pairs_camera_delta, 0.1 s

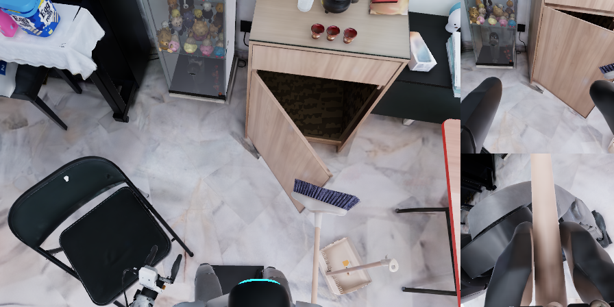R 255 577 1038, -26 -48 84, 73 47 50, 18. L -197 311 1017, 33 -76 56, 94 20 -29, 69. Camera 1869, -1 -37 -93

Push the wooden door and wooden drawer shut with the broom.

R: position x=+13 y=-17 z=+14 rotation rx=+2.3 ry=+3.3 rz=+2.5 grip=-18 | L: position x=+0 y=+0 z=+0 grip=+1
